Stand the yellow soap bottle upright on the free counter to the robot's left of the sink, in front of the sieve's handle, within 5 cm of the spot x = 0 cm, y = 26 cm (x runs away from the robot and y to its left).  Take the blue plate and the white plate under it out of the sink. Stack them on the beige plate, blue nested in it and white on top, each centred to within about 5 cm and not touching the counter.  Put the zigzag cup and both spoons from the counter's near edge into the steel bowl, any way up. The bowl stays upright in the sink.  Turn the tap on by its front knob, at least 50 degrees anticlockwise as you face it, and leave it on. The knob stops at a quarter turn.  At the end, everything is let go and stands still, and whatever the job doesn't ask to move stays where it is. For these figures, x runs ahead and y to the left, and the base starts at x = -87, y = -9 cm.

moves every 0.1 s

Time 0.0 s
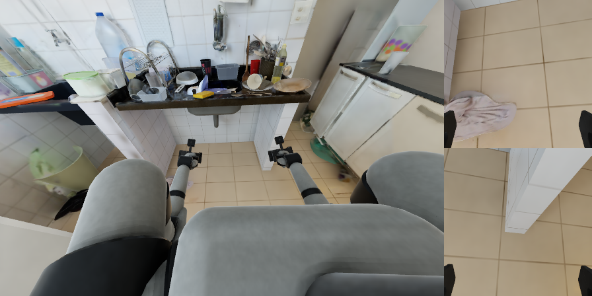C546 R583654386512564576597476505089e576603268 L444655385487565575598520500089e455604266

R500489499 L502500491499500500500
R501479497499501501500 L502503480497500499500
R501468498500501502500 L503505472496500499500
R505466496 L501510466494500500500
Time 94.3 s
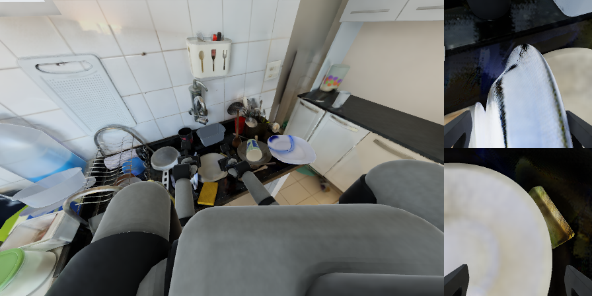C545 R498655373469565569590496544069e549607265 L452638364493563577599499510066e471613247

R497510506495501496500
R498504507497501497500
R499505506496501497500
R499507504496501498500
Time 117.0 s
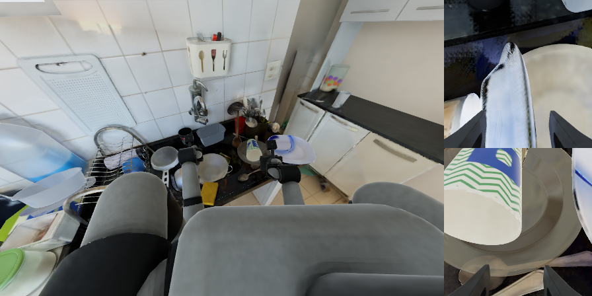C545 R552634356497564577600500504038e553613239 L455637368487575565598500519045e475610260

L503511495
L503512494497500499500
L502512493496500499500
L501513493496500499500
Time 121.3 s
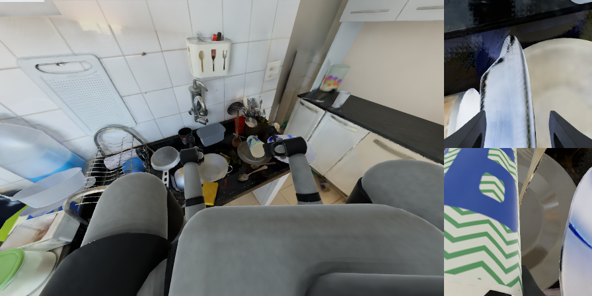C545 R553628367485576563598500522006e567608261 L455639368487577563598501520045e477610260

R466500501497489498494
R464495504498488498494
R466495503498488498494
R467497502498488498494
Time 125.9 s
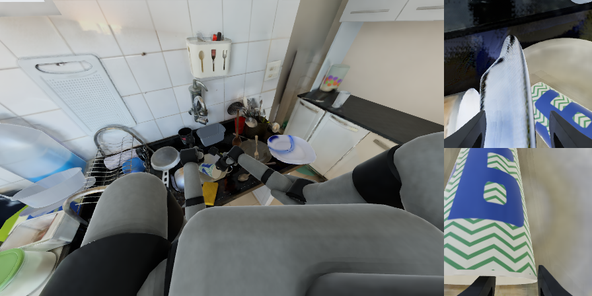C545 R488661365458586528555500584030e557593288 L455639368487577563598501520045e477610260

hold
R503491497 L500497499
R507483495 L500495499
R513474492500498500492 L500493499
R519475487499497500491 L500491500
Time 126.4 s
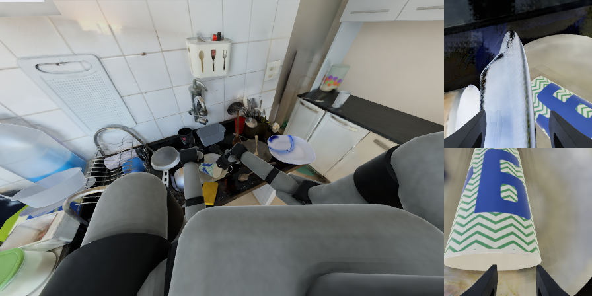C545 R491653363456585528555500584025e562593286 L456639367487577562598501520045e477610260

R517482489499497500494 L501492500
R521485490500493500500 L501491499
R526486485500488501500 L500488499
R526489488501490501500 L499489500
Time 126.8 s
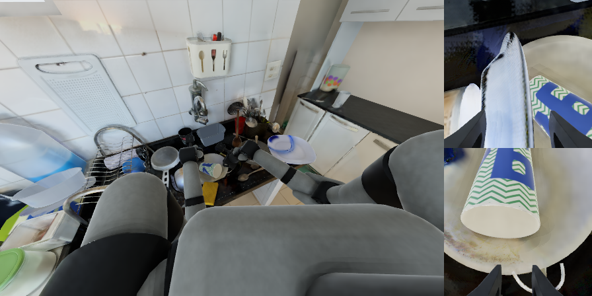C545 R500647359453585524546500589021e575590284 L456637366487578562598500520045e477610260

R528491488500490501500 L499490499
R528490484500486502500 L498488499502500500500
R528489488501488501500 L498487500
R531493487500488500500 L497489499503501501500
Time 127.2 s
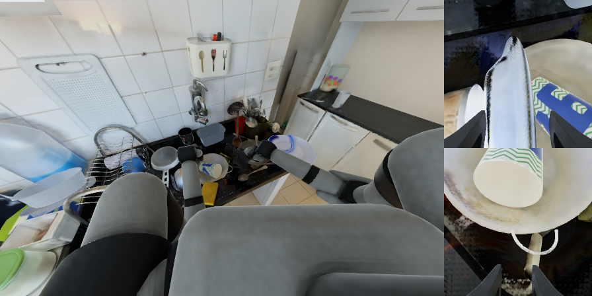C545 R510643354447583517531500595021e589584281 L455634365487577563598500520045e476610260

R531491484500485502500 L495489499504501501500
R525491489500488501500 L496490499503501500500
R527493491500488500500 L494492498504500500500
R525492488500484501500 L491490497506500501500
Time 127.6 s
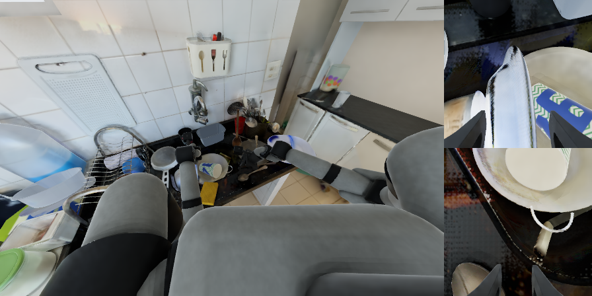C545 R519641348442581506511500599021e599577278 L454630365488573567598500518045e475611259

R521494493500490500500 L491493497504500501500
R521498495500490499500e510491495 L491493497505501501500
R516498491499486500500e508493496 L489490498507501500500
R515500495500490499500 L489493496505500501500
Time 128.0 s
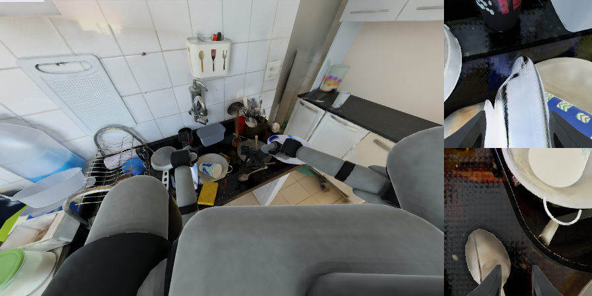C545 R525638347441581498495498600021e603573276 L451627365488568572598500517045e473611255

R516506494499490498500 L491494497505500501500
R512504495499488499500 L491491498507501501500
R513504496499489498500 L489492497506500501500
R509500500500494498500 L494496497
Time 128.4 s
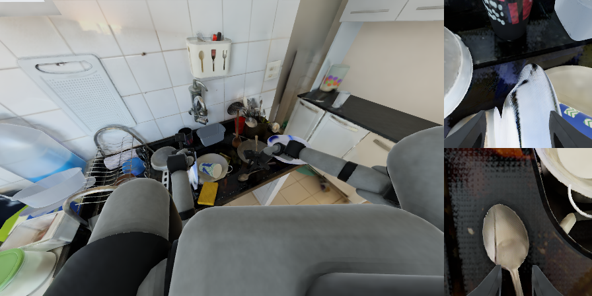C545 R529641344443581489481500598021e604572276 L448625364487563576599500517045e472612251

R506498501500495499500 L495495498503501500500
R506500499500493499500 L493493499504501501500
R508502499500492499500 L491493498505500501500
R506501499500491499500 L493493498505500500500
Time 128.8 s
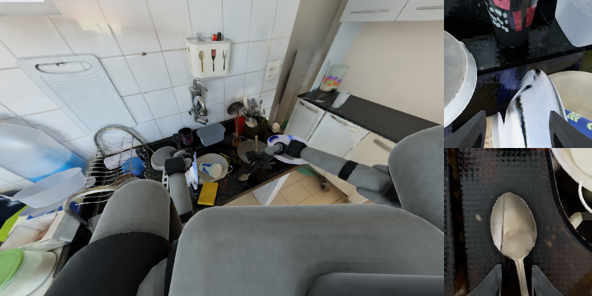C545 R532643343445582483471500596021e604571277 L446624364488559580599499516045e472612249

R506500500500493499500 L493494497504500501500e492500492
R504499501500497499500 L496495498e492499495
R502498501 L495497498
R501498501 L495496499
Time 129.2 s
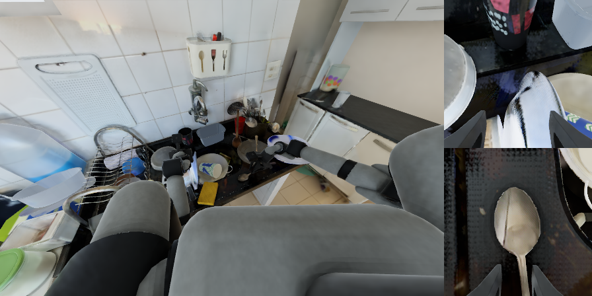C545 R532643343446582482468500595021e603571277 L446623363490558581599498514045e470612247

R501498501 L495496499
R502498500 L496496499
R502498500 L496496499
R502499500 L497498499
L498499499
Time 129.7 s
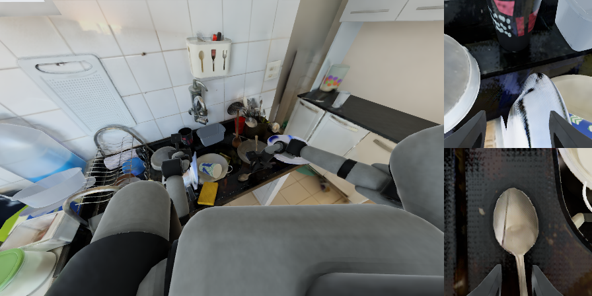C545 R533642343446582481467500594021e603571278 L445623363489557581599499515045e470612247

hold
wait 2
R501502501
R501505502500501499500
R501507502501501498500
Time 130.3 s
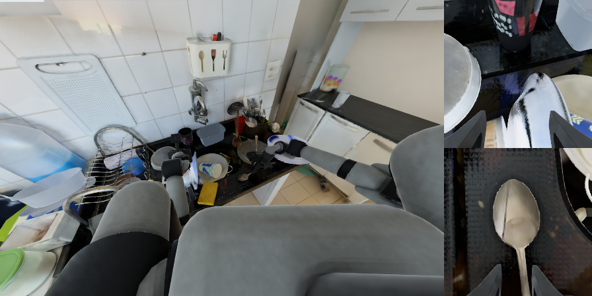C545 R534644343447583481468501595021e603571278 L445623363488557581599499515045e470612247

R498506502501501498500
R498507502
R498508501500501499500
R497507500
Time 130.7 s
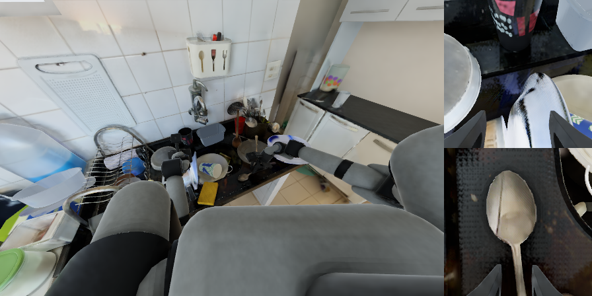C545 R534646345450585482468501595021e602573278 L445623363488557581599499515045e470612247

R496508499
R497507499
R497506499
R497507498
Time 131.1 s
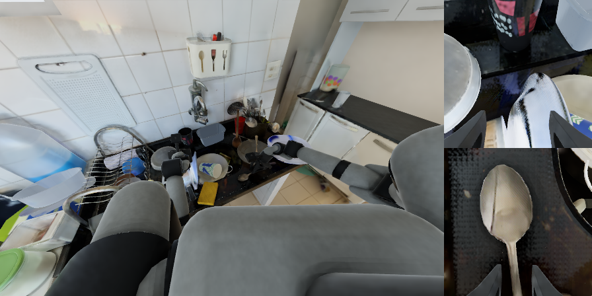C545 R534648346450585483469501595021e601573279 L445623363488557581599499515045e470612247

R496508498
R496509497
R495509497
R496508497
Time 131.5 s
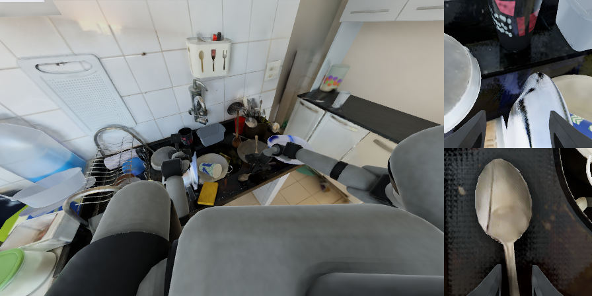C545 R534650346450585483469501595021e600574279 L445623363488557581599499515045e470612247

R496506497
R497505497
R497505497
R497505498
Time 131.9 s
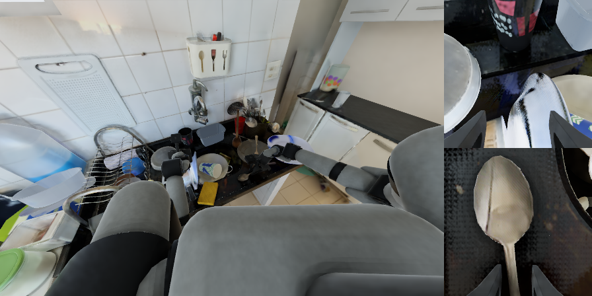C545 R534651346450585483469501595021e599575279 L445623363488557581599499515045e470612247

R497506498
R497505498
R497505498
R500500500
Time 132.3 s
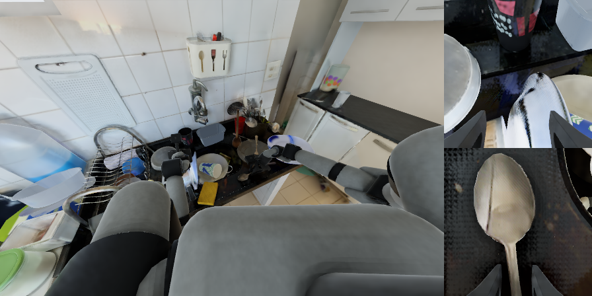C545 R534652346450585483468500595022e599575279 L445623363488557581599499515045e470612247

hold
hold
hold
R499501499500500500478
R499501499500500500478
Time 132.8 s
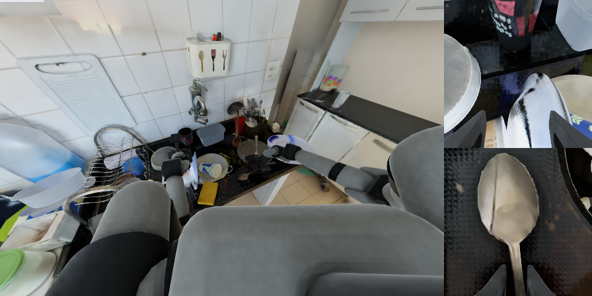C545 R534652346450585483468501595015e599575279 L445623363488557581599499515045e470612247

R498500499500500500486
R499499499500500500486
R499499499501500500486
R497495498499500504490
R495491498497499507490
R492488496495500509490
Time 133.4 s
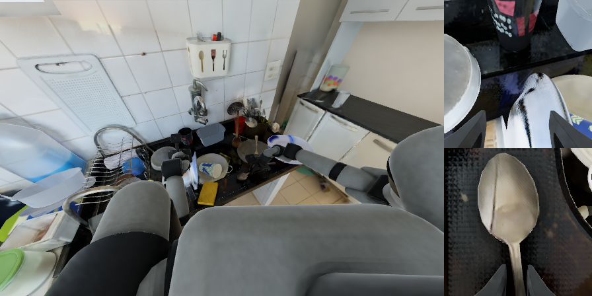C545 R533650345446582481468501595015e599576279 L445623363488557581599499515045e470612247

R491487495494501510490
R482491489496500507490
R478497486498500503490
R474498484
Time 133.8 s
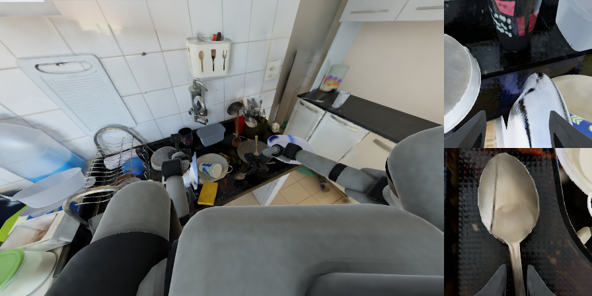C545 R529647342440577477468503595015e599576279 L445623363488557581599499515045e470612247

R475499485
R481500489
R480489489
R478479488
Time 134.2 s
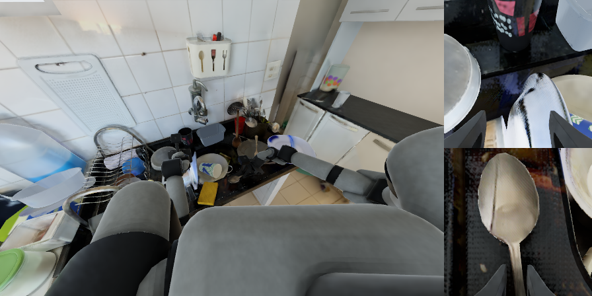C545 R519645336439576476468504595015e599577278 L445623363488557581599499515045e470612247

R484483492
R495494498
R502500501
hold
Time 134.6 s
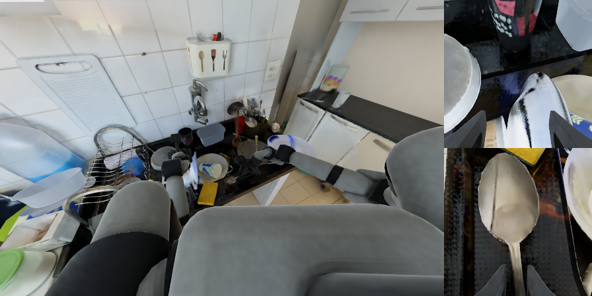C545 R516642335439575476467504594015e599577277 L445623363488557581599499515045e470612247

hold
hold
hold
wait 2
R496498504501502497490
